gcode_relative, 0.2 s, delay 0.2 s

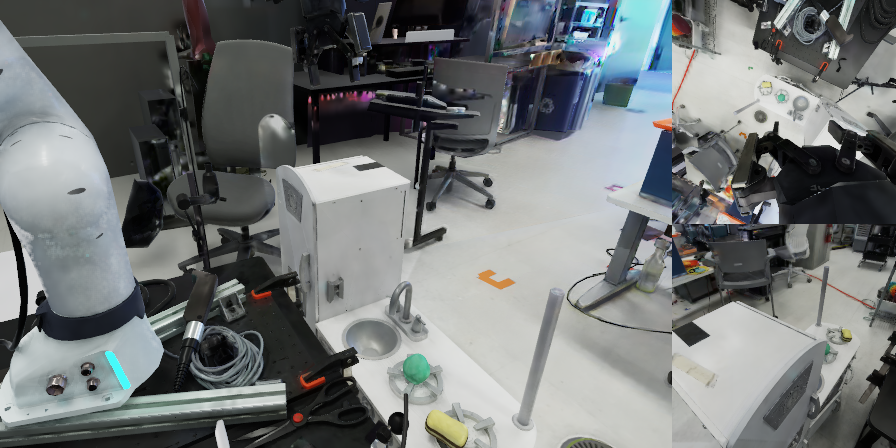R 438 117 700, 8 -17 -98, -46 87 -19, 86. Camera 106 -598 836, 37 80 -47, 91 -42 0

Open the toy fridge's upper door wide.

G91 G1 X2.3 Y36.8 Z-16.3 A1.4 B0.9 C7.6 S86.0
